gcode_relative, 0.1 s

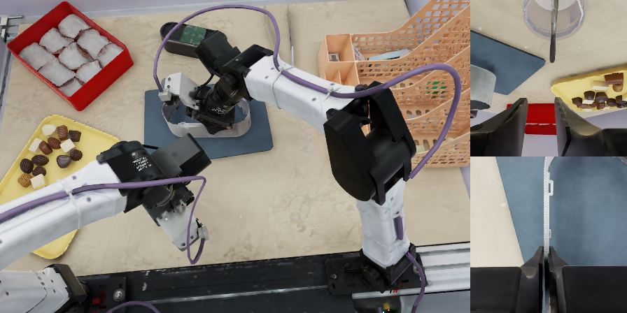R 338 12 69, -1 53 -85, 99 -10 -8, 2. L 210 128 116, 21 7 -97, -56 83 -6, 30. Camera -24 -19 803, 37 -2 -93, -8 -100 -1

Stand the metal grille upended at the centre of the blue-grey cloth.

T1 G91 G1 X0.2 Y0.1 Z-3.5 A0.1 B-0.2 C0.1 S0.0
T2 G91 G1 X0.0 Y0.0 Z0.0 A0.0 B0.0 C0.0 S30.0
